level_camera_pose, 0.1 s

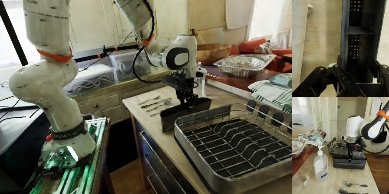R 156 414 692, -1 100 -1, -45 1 89, 50. Camera 509, -5 43 90, 99 11 0
R539604423499600499455501589050

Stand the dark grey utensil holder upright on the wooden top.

R540604423502600497455503589010
